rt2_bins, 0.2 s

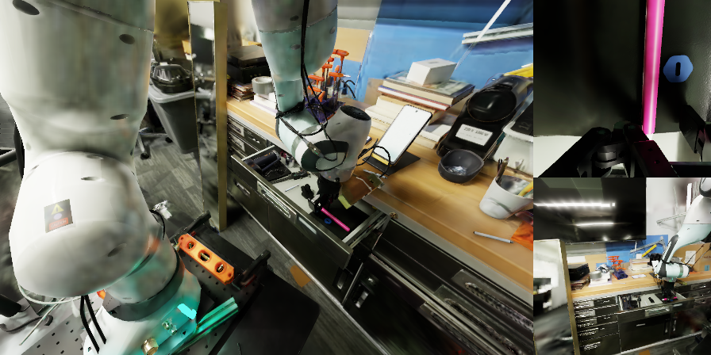R 459 -134 -112, 1 9 -100, -96 27 1, 35. Camera -12 -297 429, 59 48 -65, 62 -79 -3

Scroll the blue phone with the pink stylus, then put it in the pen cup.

0 128 128 128 127 128 128 255
